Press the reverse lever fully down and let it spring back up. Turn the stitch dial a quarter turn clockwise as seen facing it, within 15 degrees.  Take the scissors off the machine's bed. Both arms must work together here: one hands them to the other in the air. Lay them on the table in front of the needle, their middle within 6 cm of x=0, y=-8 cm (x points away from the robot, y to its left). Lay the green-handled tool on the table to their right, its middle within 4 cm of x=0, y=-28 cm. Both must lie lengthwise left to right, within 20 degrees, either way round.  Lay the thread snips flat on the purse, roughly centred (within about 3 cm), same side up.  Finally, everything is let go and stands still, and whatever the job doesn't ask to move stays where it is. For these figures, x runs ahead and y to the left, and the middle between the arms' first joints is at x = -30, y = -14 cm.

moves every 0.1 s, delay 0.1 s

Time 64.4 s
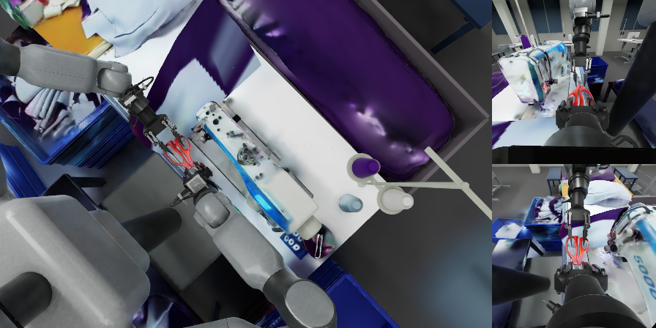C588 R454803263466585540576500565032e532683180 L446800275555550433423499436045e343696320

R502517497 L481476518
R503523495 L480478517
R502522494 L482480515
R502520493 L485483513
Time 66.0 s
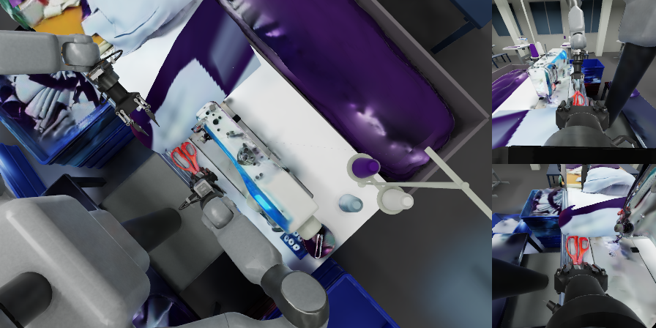C588 R457820260465585539576500565032e531692181 L430784288556550433423500436045e328684315

Le497503498
Le497503498
L499502499
L499502499
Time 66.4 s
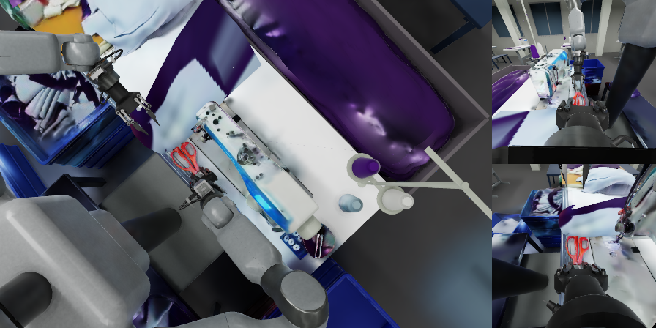C588 R457820260465585540576500565032e531692181 L430784288556550433423500436045e327685315

L500500500
hold
hold
hold
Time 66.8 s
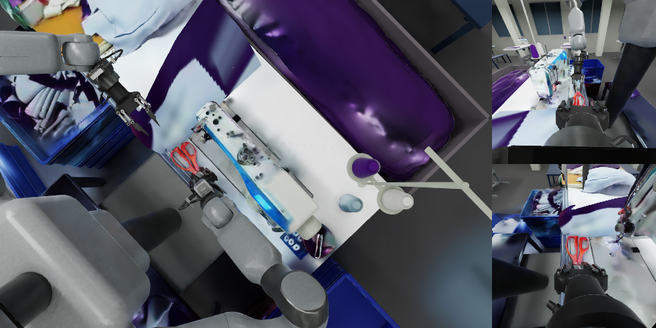C588 R457820260465585540576500565032e531692181 L430784288556550433423500436045e327685315

hold
hold
R500500500500500500514
R500500500500500500514
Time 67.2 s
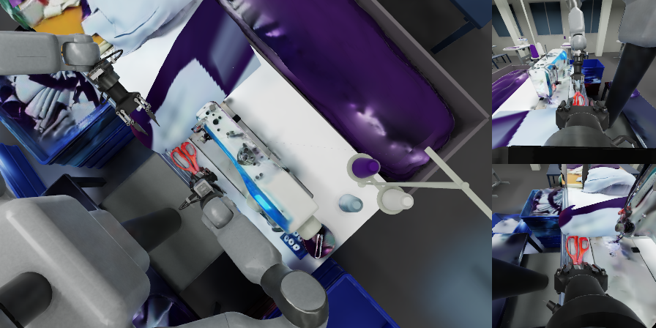C588 R457820260465585540576500565032e531692181 L430784288556550433423500436045e327685315

R500500500500500500512
hold
hold
hold
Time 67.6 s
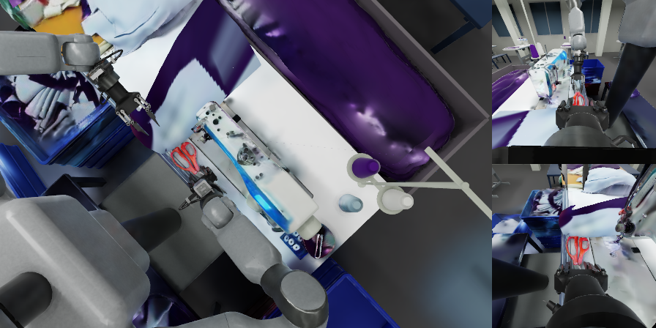C588 R457820260465585540576500566044e531691181 L430784288556550433423500436045e327685315

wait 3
R504488497
R506476493
R513471489503507501493
R519473485505514501493
R522478478505518502486
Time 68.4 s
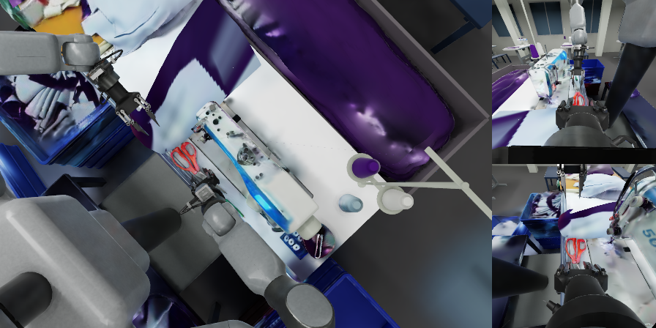C588 R462811256469584545581498559039e533687171 L430784288556550433423500436045e327685315

R521477478505519502489
R523478477505520502484
R521478477505520502489
R523481478505520502485
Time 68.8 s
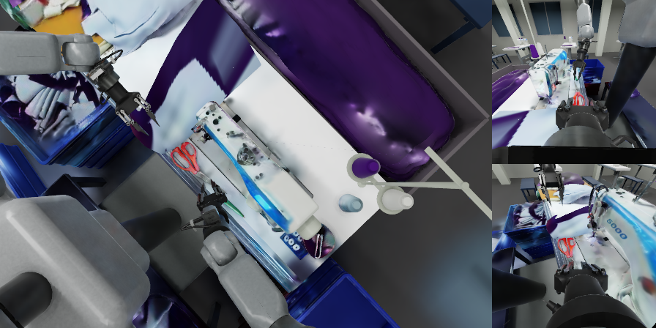C588 R472802248482579558594496535021e532685150 L430784288556550433423500436045e327685315

R522482479506519502489
R525484480506520501490
R526486481505520502494
R528488483505519502500
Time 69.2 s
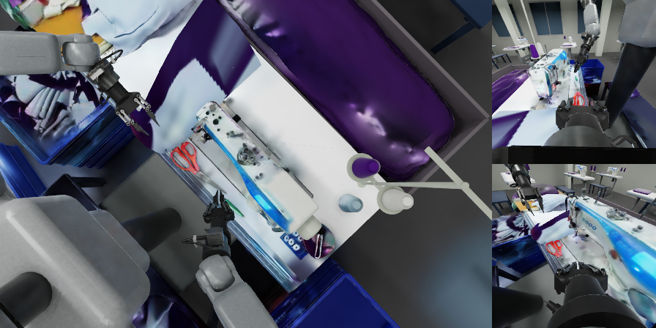C588 R482795241498573568600495508006e528684134 L430784288556550433423500436045e327685315

R533490484505520502500
R534493486505520502500
R535495488505519501500
R533498490505519501496
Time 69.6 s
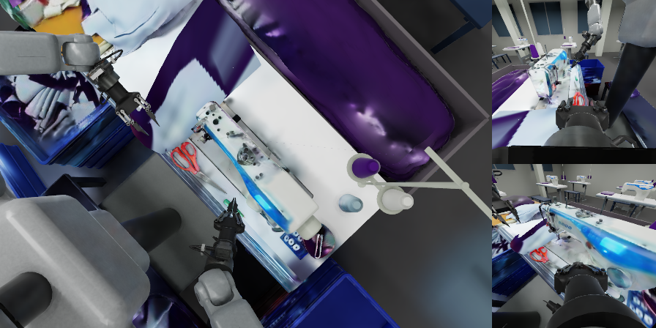C588 R496792236516568572598498480004e525684126 L430784288556550433423500436045e327685315

R531501491505519501500
R519511496503510501500
R509518500
R505513501
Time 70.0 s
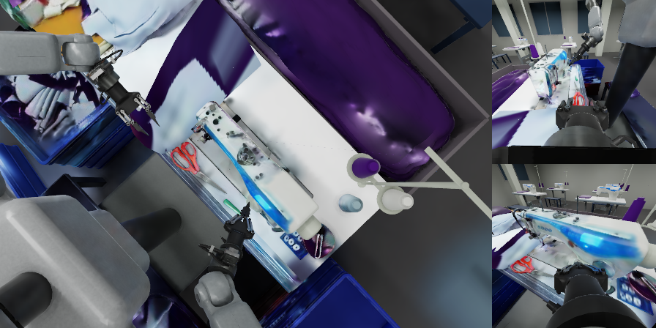C588 R504794234527565571593500464000e524686125 L430784288556550433423500436045e327685315

R502511502
R501511503
R501513503
R501513500
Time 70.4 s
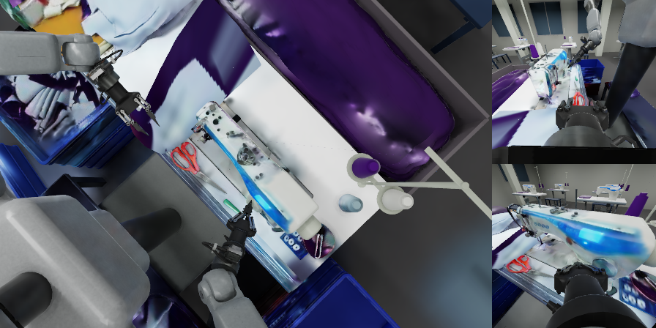C588 R506798235527564572593501464000e525688129 L430784288556550433423500436045e327685315

R501511499
R500507498
R500507498
R500509498
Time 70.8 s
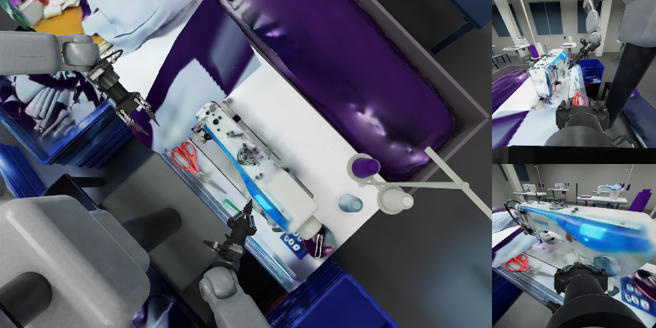C588 R506801236527564572594501465000e526690131 L430784288556550433423500436045e327685315

R501510497
R501510497
R501507497
R501504497
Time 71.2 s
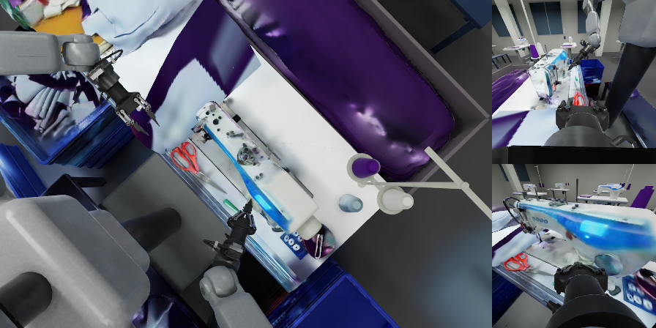C588 R506803236527564572594501465000e526691132 L430784288556550433423500436045e327685315

R501503497
R501503497
R501503497
R501503497
R501503497
R501503497
R501503497
R501503497
R501503497
R501503497
R501503497
R501490496
R500477495
R498470489501505499514
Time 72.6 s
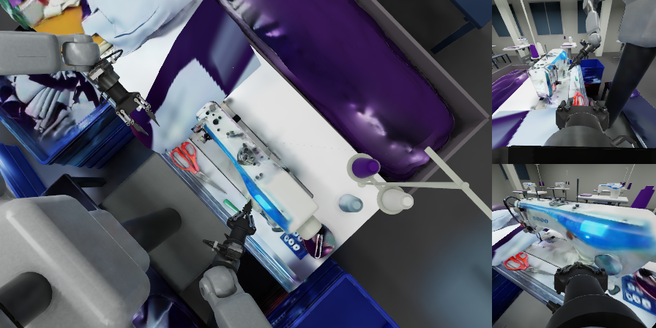C588 R505801235527565571594500465000e526690131 L430784288556550433423500436045e327685315

R496470483503509497514
R492477475503513497536
R491479473504515497528
R499485474504515497540
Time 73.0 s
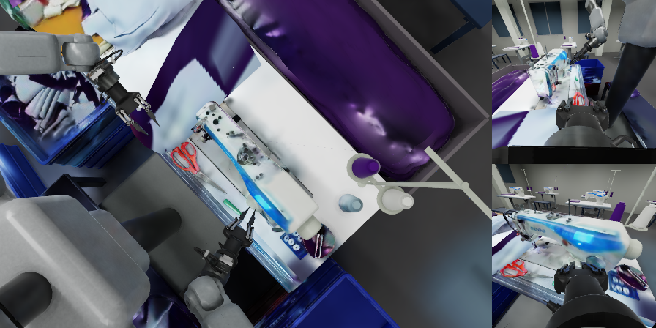C588 R506789225544560567585495448033e524689126 L430784288556550433423500436045e327685315

R507489477504514498529
R517494483504513498538
R520496489504511497525
R515498496503507497515e494509493
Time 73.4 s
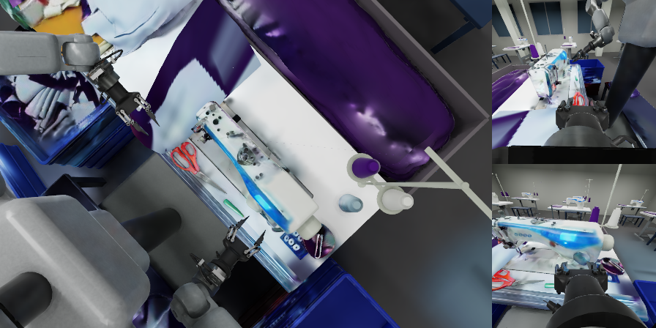C588 R513787216559555559573495432078e523693126 L430784288556550433423500436045e327685315

R510502505502503499500e494507493
R509505507
R510505509
R507503510
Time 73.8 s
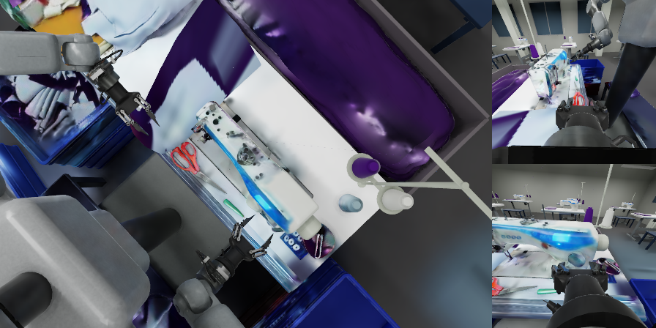C588 R516790217561554558571494430081e522696125 L430784288556550433423500436045e327685315

R506501511e498502497
R504499509e496502494
R504500505
R504501504
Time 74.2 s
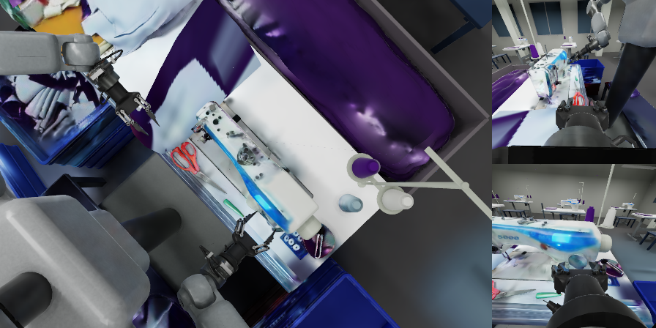C588 R518791219561554558571495430081e521697125 L430784288556550433423500436045e327685315

R505500506
R504500508
R503498508
R501497506e497501496
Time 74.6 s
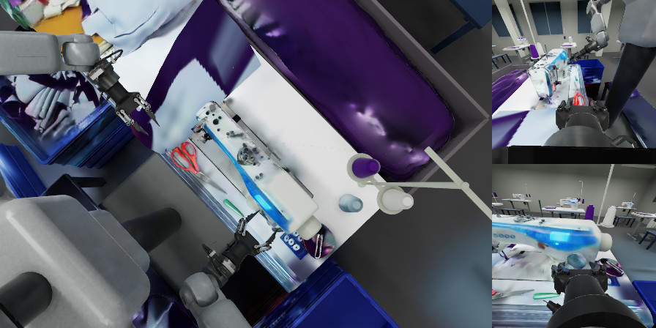C588 R520792220561554558571495430081e521698125 L430784288556550433423500436045e327685315

R500497505e497501495
R501498502
R501497502
R501497503
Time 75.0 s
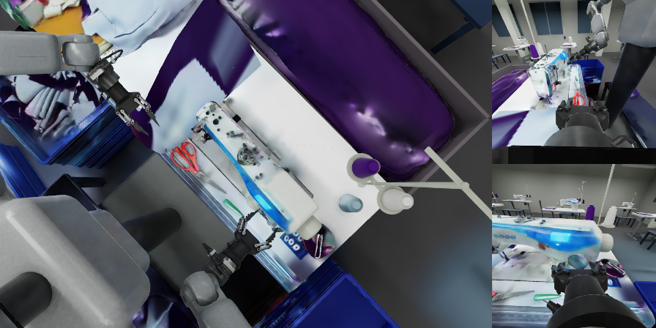C588 R520792221561554558571495430081e520698124 L430784288556550433423500436045e327685315

R500498502
R500498502
R500499502
R500499501
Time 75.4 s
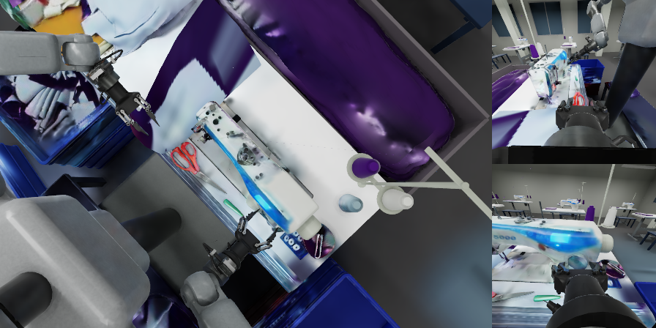C588 R520792221561553558571495430081e520698124 L430784288556550433423500436045e327685315

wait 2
R499500500500500501495
R499500500500500500495
R501499500500500500490
R500500500500500500490
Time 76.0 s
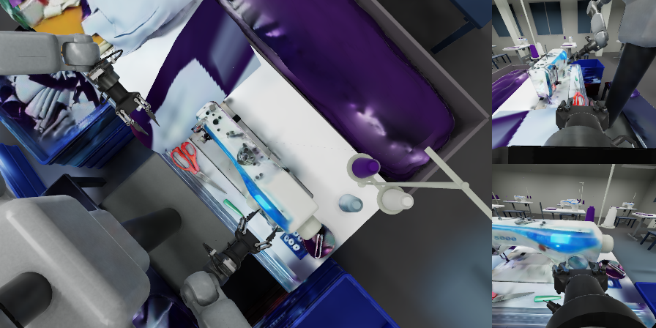C588 R520791221561553559571496430075e520698124 L430784288556550433423500436045e327685315

R500500500500500500490
R500500500500500500490
R500500500500500500490
R500500500500500500490
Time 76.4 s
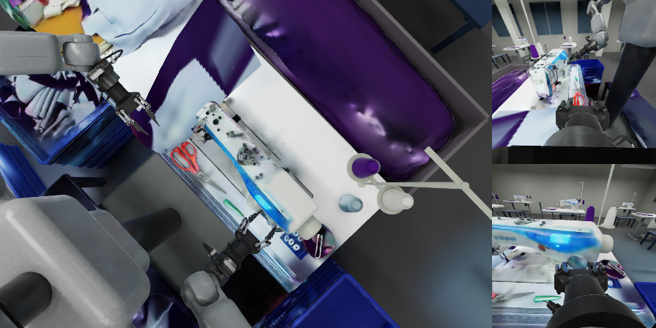C588 R520791221561553558571495430064e520698124 L430784288556550433423500436045e327685315

R499500500500500500490
R499500500500500500495
R500500501500500500495
R500500501500500500495
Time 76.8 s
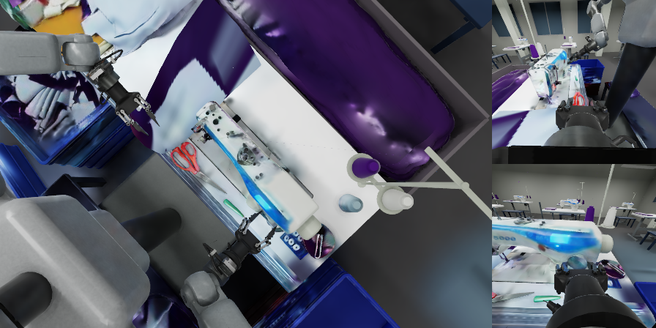C588 R520791221561553558571495430064e520698124 L430784288556550433423500436045e327685315

R500500500500500500505
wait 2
R500500500502500502500
R499500501504500504500
R499500500507499506500
R499500500509499509500
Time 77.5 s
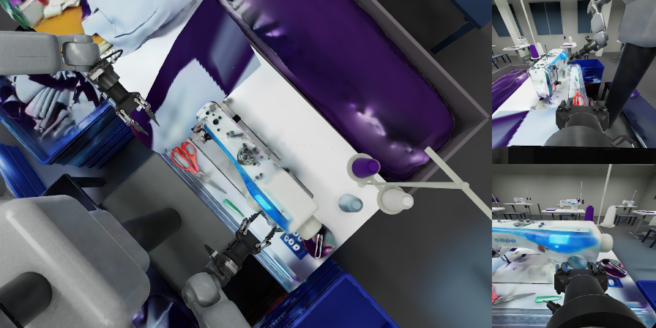C588 R520791221559553561571503429064e520695121 L430784288556550433423500436045e327685315

R500500500511499511500
R500499501513500512500
R500499500514500512500
R500499500514499512500e489489481
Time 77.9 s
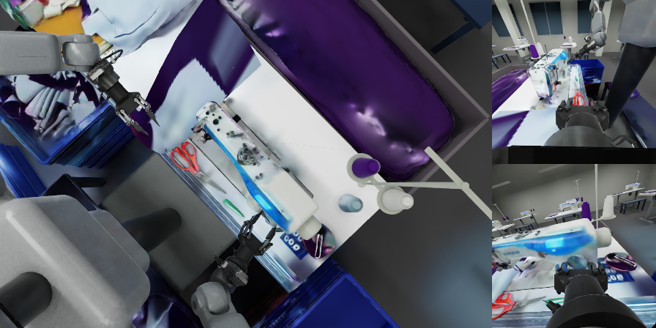C588 R520792221551551569568525431064e517691116 L430784288556550433423500436045e327685315

R500499500514499512500e482494474
R500498499514500513500
R500498498514500513500
R500498498514500512500
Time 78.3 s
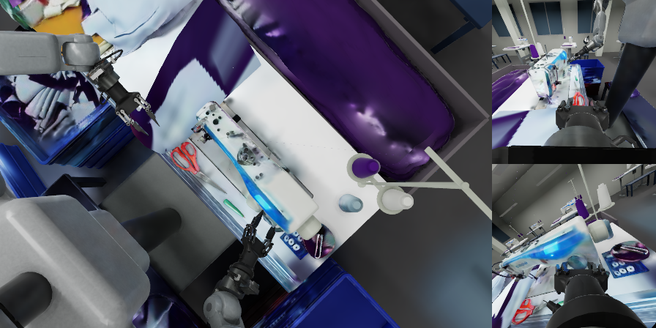C588 R520792222540544580560554441064e512689108 L430784288556550433423500436045e327685315

R500498498514500512500
R500498498514500512500
R501498498514500512500
R501499499514500512500
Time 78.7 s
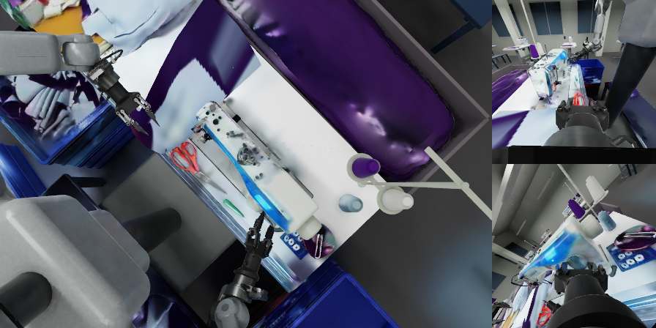C588 R519792222533534588547575454064e510690106 L430784288556550433423500436045e327685315

R501499499514500512500
R501499499514500512500
R501499498514500512500
R501499498514500511500
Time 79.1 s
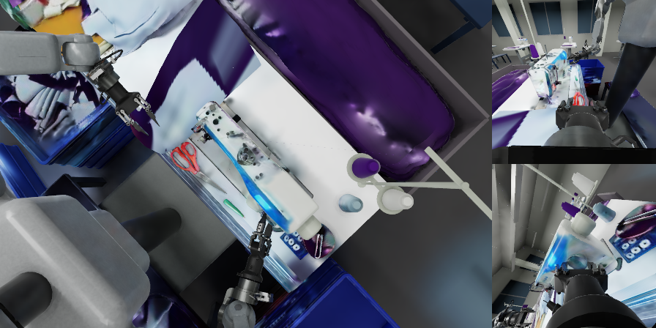C588 R519791222527520594531591471064e509695107 L430784288556550433423500436045e327685315

R501500498514500511500
R501500499514501512500
R501500499513501512500
R501500499512500511500
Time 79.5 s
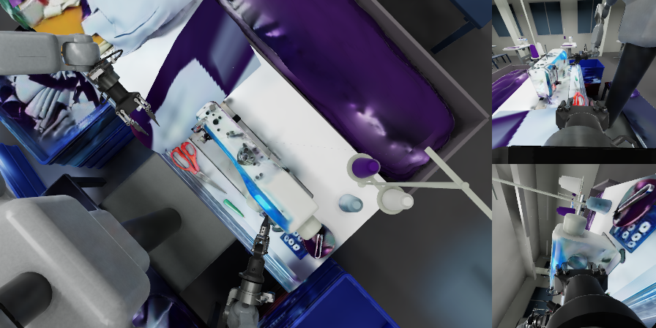C588 R519791222525507596516598488064e507702108 L430784288556550433423500436045e327685315

R501500499510500508500
R501501499508501506500e491516500
R501501499504501503500e493510498
hold
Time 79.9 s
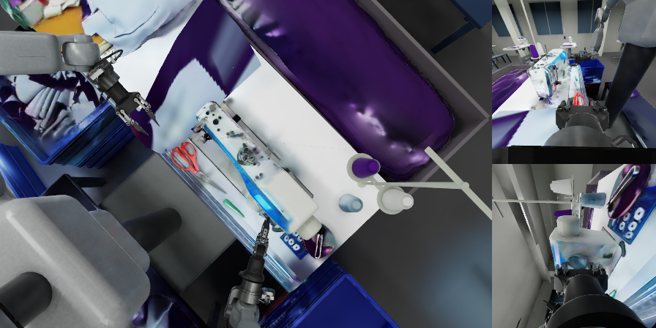C588 R519791222525497597503600502064e505708109 L430784288556550433423500436045e327685315

hold
hold
hold
hold
R501500499500500500518
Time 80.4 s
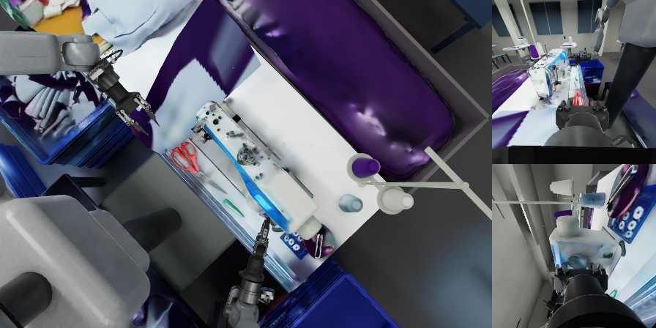C588 R519791222525497597503600502064e504709109 L430784288556550433423500436045e327685315

R501500499500500500518
R501500499500500500514
R500500500500500500505
hold
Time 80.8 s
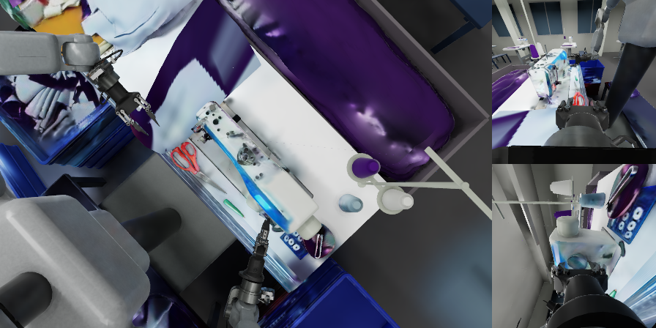C588 R519791222525497597504600502081e504709109 L430784288556550433423500436045e327685315

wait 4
R499500494
R497500488
R495501479
R494502475
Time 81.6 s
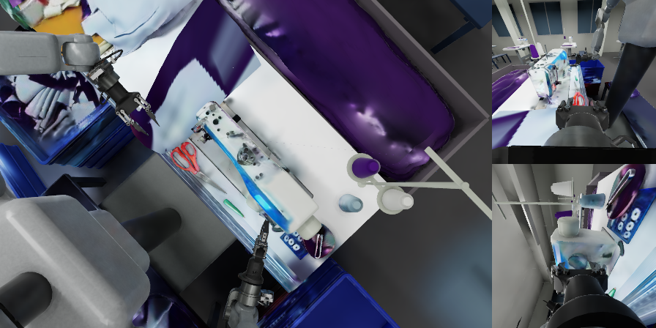C588 R518790218525496597504600503082e504708108 L430784288556550433423500436045e327685315

R496503479
R497502483
R497501485
R497502486e494498492
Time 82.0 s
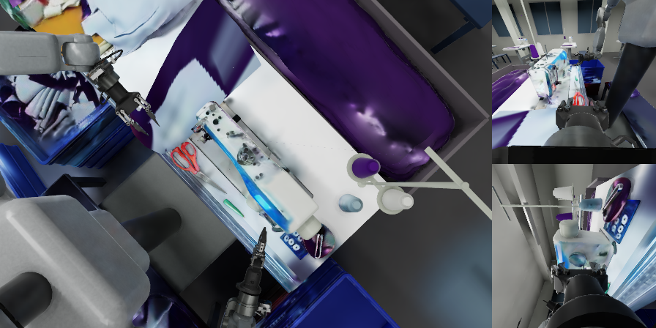C588 R516791211525497597504600503082e503706106 L430784288556550433423500436045e327685315

R497502488e493498492
R499501490
R498501492
R499500493
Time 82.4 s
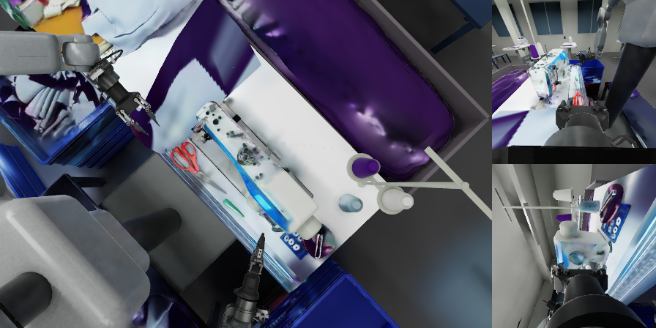C588 R515791207525497597503600502082e502706105 L430784288556550433423500436045e327685315

R499500492
R499500492
R500500495
R500501497e495500496
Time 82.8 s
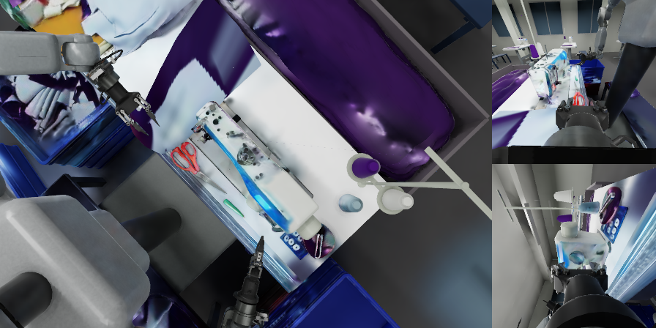C588 R515791205525497597504600502082e502705104 L430784288556550433423500436045e327685315

Re495500496
hold
hold
hold
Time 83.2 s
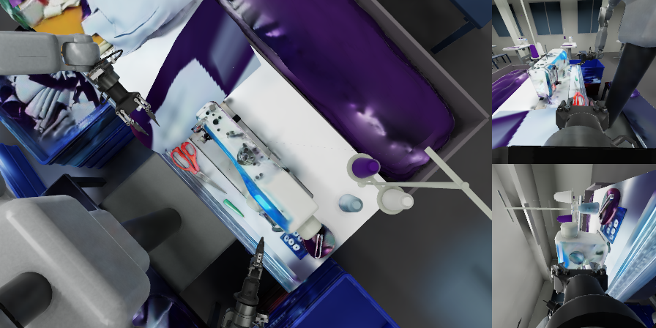C588 R515791205525497597504600502082e501705103 L430784288556550433423500436045e327685315

hold
hold
hold
hold
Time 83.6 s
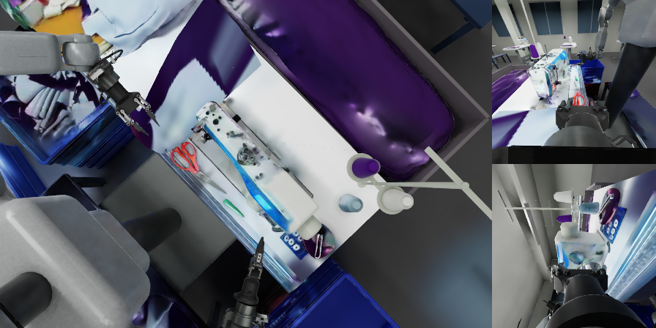C588 R515791205525497597504600502082e501705103 L430784288556550433423500436045e327685315

hold
hold
hold
hold
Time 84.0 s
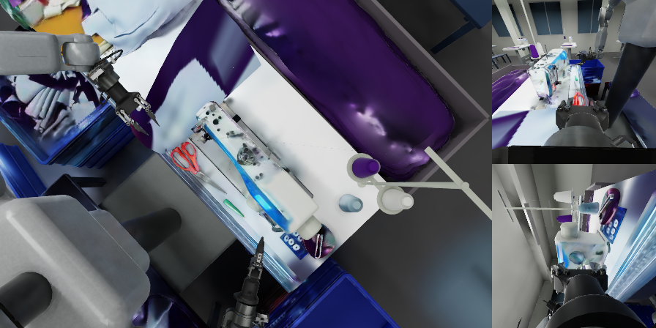C588 R515791205525497597504600502082e501705103 L430784288556550433423500436045e327685315

hold
hold
hold
hold
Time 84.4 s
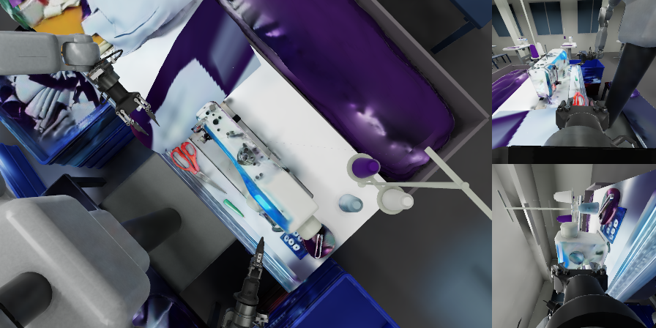C588 R515791205525497597504600502082e501705103 L430784288556550433423500436045e327685315

done
